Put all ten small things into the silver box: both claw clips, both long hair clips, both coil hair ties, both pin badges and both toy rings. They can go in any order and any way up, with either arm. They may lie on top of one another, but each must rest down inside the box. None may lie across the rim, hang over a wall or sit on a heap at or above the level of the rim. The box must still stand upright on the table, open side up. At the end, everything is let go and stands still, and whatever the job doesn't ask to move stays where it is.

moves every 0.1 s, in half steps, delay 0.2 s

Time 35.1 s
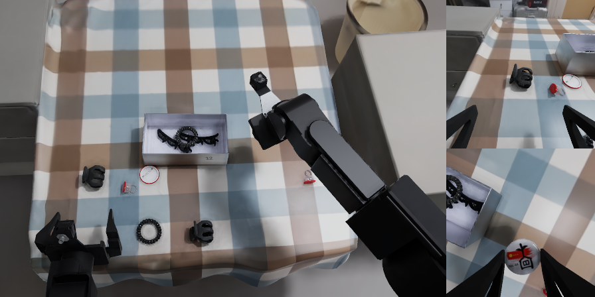C566 R530702351486594529589499546042e588651279 L447710307494535593600497507099e444709186

R361522508496524500490
R381540508496522496490
R434574503494518494490
R466594502494510494490
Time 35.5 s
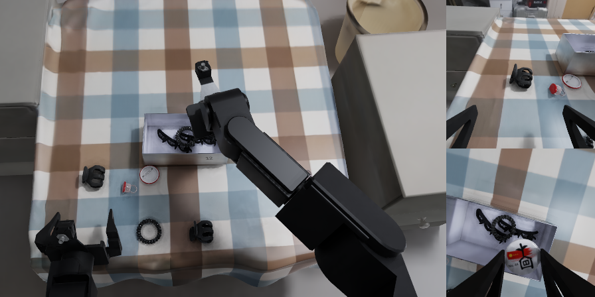C566 R500704354489594532596502528042e562652284 L447710307494535593600497507099e444709186

R494588498494506496490
R511582491492506495490
R505548488494502496490
R491520487
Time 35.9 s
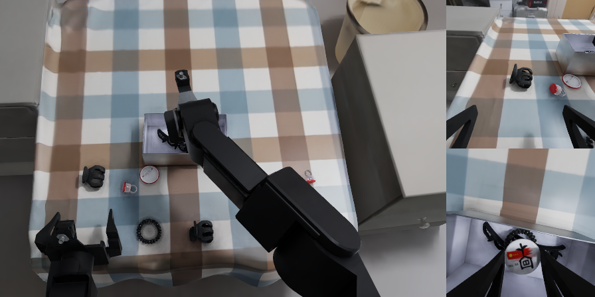C566 R499716356492594532597500525042e552653283 L447710307494535593600497507099e444709186

R479508489
R481508491
R485508491498498500514
R488506493498500500510
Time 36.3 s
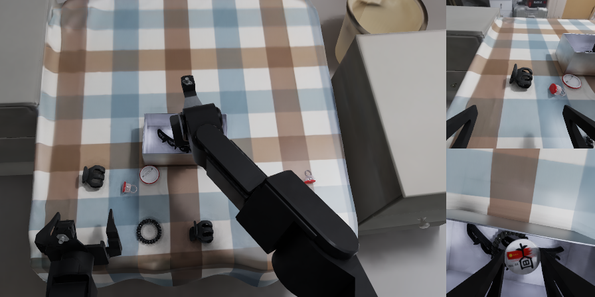C566 R499717355493595531597499524042e551654283 L447710307494535593600497507099e444709186

R496504496500500500509
R500504496
R500504498
R502504498
